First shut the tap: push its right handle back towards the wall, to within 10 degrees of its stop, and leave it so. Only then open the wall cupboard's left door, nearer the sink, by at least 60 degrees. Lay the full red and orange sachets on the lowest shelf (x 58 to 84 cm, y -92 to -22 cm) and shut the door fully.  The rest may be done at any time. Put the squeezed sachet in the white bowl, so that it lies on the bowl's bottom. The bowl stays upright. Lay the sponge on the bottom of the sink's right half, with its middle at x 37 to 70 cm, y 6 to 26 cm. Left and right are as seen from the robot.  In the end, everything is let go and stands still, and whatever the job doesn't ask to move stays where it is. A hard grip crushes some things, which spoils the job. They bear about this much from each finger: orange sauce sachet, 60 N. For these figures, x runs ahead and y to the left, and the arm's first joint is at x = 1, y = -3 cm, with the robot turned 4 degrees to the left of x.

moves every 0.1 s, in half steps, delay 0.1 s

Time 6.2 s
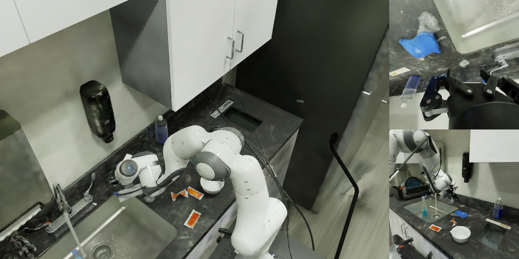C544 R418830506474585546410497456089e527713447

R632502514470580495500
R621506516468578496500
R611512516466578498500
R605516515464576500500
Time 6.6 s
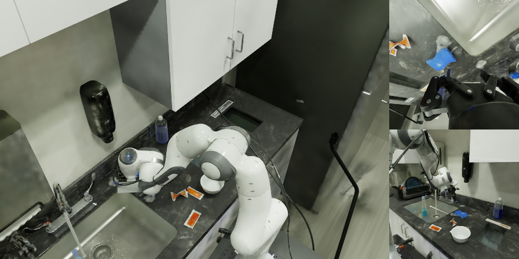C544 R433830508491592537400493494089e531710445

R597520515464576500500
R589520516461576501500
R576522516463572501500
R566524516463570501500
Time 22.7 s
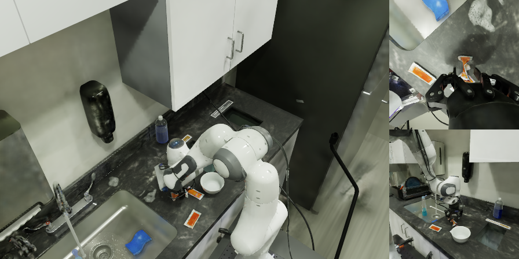C544 R487850500502600498473502596059e543704439

R492508509
R492502509
R492502509
R493502507
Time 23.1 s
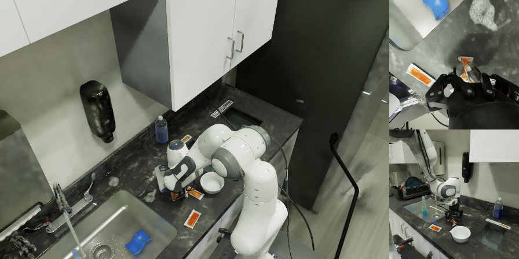C544 R487851500502600498473502596059e542704441

R493502507
R493502507
R493502507
R495502505
R497502504
hold
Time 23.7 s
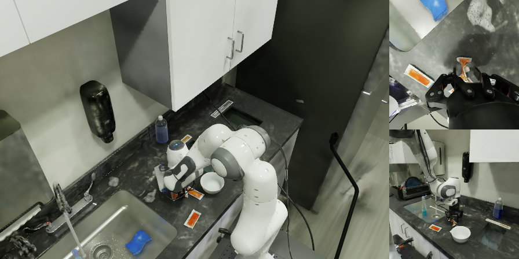C544 R486852501501600500474501596059e542704441

hold
hold
hold
R500498498500500500460
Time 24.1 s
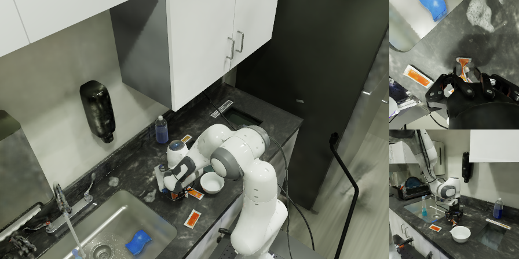C544 R486852501500600500474500596059e542705441

R500498498500500500460
R500498498500500500460
R500498498500500500460
R500498498500500500466
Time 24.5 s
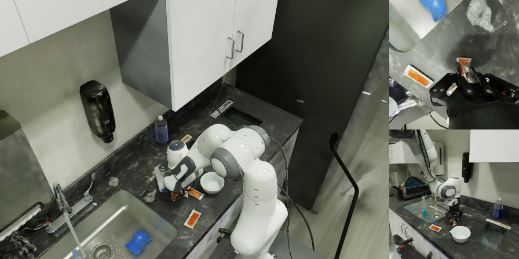C544 R486852501500600500474500596030e542705441

R500498498500500500476
R500498498500500500478
R500498498500500500478
R500476498500500500478
R500456498
R500430498502498500490
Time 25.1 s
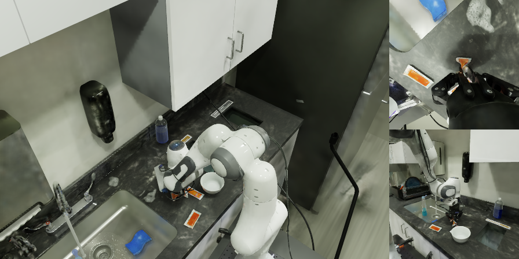C544 R485851502500600500474500596023e542704440

R503414496
R519406497500496500490
R532404502500496500490
R574422515
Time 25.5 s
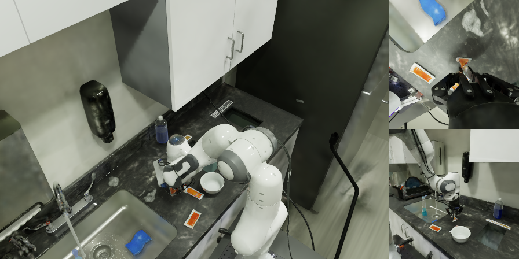C544 R485841503498600502473498596023e548702435

R609438528
R644464538497498495490
R661482541495498493490
R662496539495498493490
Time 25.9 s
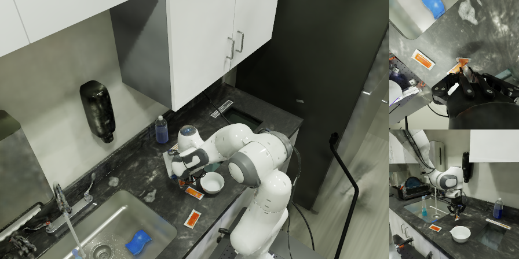C544 R498833508497600502474497597023e556699430

R656504536495496493490
R630506525497496491490
R606504519497496491490
R567500510499494494490
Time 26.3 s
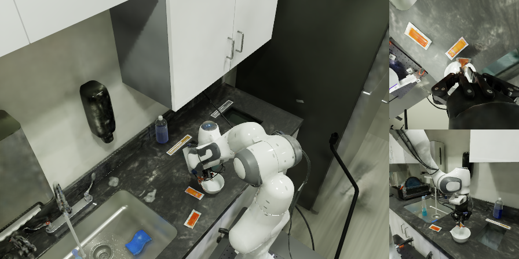C544 R519834514498600500476499597023e561699429

R540496505499494494490
R522494502501494494490
R516492501501494494490
R516492501501494494490
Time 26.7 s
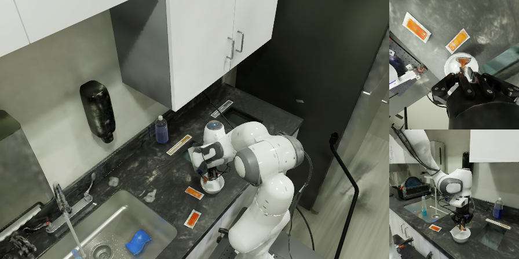C544 R524835515498600500476500597023e562699429

R516492501501494496490
R514492501
R513494498
R507496497
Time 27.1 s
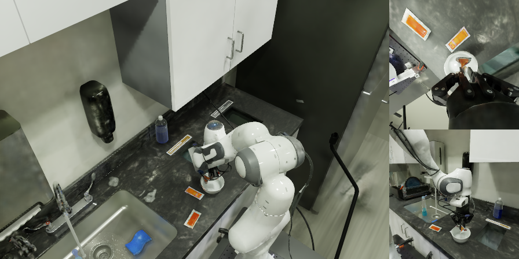C544 R525835515500600501474499597023e563698428

R503498496
hold
hold
hold
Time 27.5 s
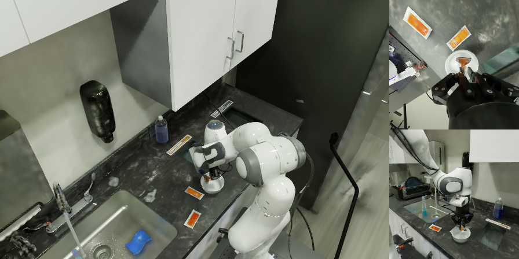C544 R526834515500600500473500596023e563698427

R500518500
R500534500
R500554502
R497572508
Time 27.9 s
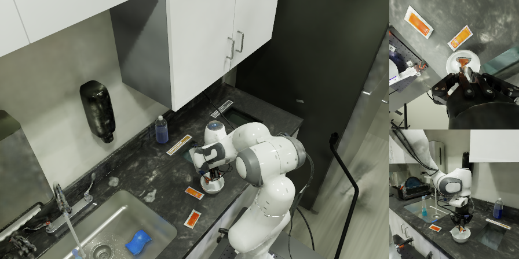C544 R526835513501600499473501596023e562699428

R494576511
R492574513
R489558514
R489544514
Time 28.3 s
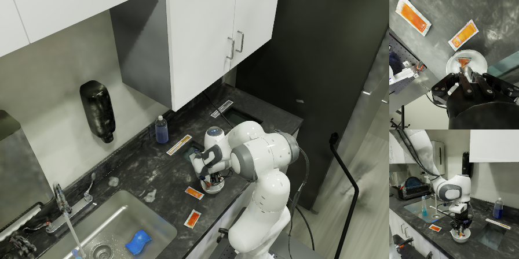C544 R527844513502600499472502596023e559699433

R487530514
R487520514
R487516514504504503490
R487514514504504503490
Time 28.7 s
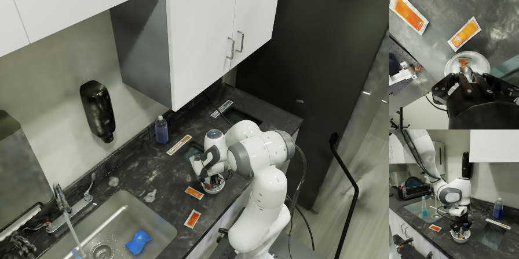C544 R527847513502600498472502596023e557700436

R487512514504504503490
R490512512
R490508508
R493504507
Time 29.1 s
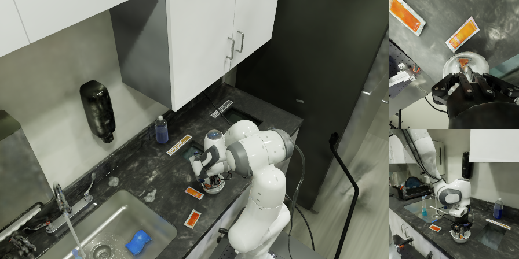C544 R526848514501600500473500596023e556701437

R495500505
hold
hold
hold
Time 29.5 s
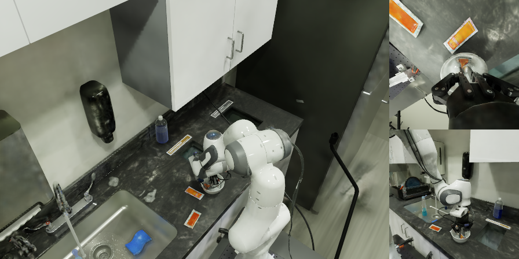C544 R525849515501600500474500596023e555701438

hold
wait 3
R502498498500500500523
R502498498500500500523
R500498498500500500523
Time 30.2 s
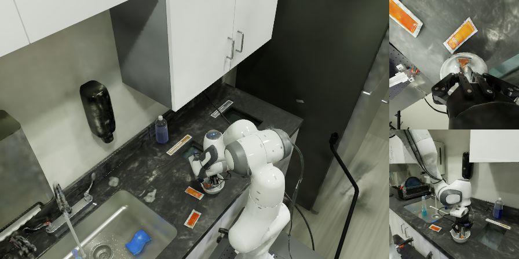C544 R526849515501600500474500596027e555701439

R500498498500500500514
R500472498500500500505
R500448498
R503398496504498499500
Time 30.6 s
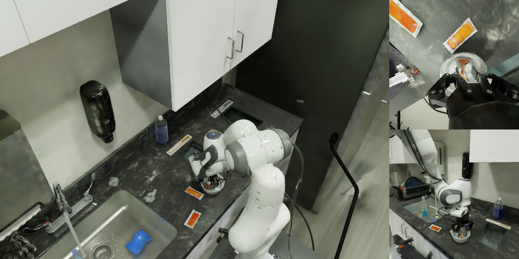C544 R525848515501600500474500596046e556701437

R507358493507494495500
R515326486518486493500
R520310481524480492500
R527306474534474490500
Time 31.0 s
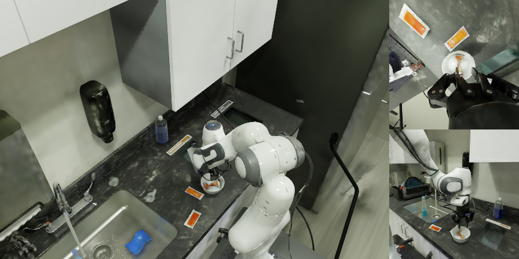C544 R524830517501600505469496595046e564699425

R534310470539470489500
R543316467545466490500
R549322466548464490500
R554324469550460491500
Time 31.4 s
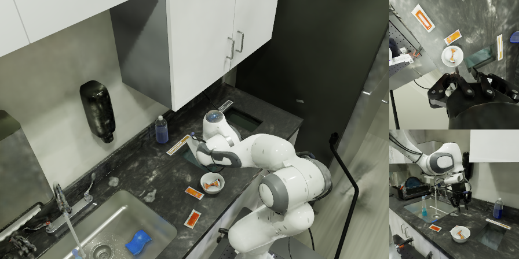C544 R524801516501597523454479587046e579701402

R558328472552458491500
R562330475552454493500
R563332477552452495500
R566334483549450499500
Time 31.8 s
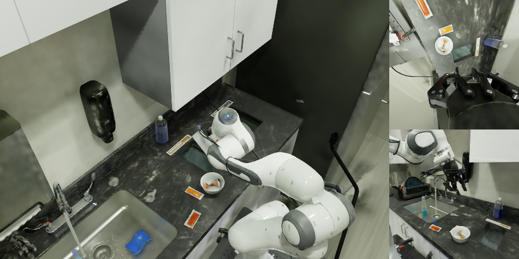C544 R529774514493588547438459567046e593713381

R565338489547446500500
R559346498544442502500
R555350510544440502500
R552358528542440502500
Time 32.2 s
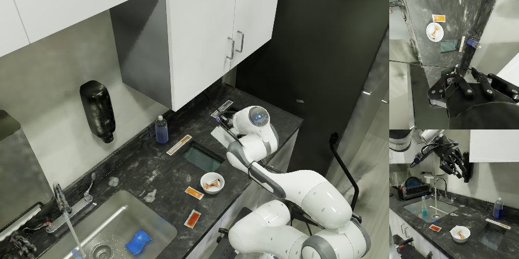C544 R537749514474575562425444536046e607728371

R549364541541440499500
R546374561539442497500
R545380575540444493500
R542388595539446489500
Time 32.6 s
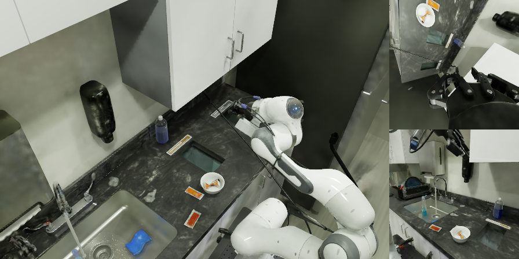C544 R544729519452561563422438501046e622737379

R541394609539448485500
R540400627540450479500
R538408641540454471500
R533412656541458465500
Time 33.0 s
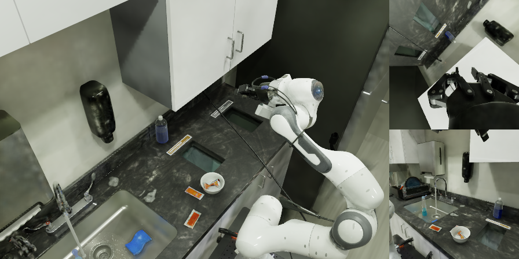C544 R549714533435550558425443466046e632739398

R529414666542464459500
R526416671543470455500
R524418671541476451500
R523420665540482446500
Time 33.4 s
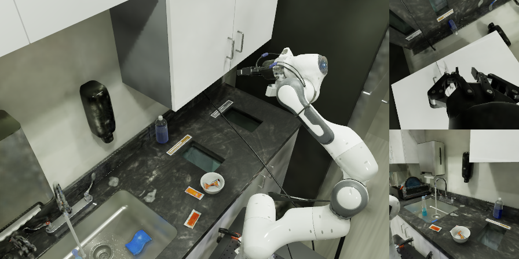C544 R552704555429547553430462440046e632735423

R523422656540486446500
R522428628535492451500
R524436602530498457500
R525450562520502467500
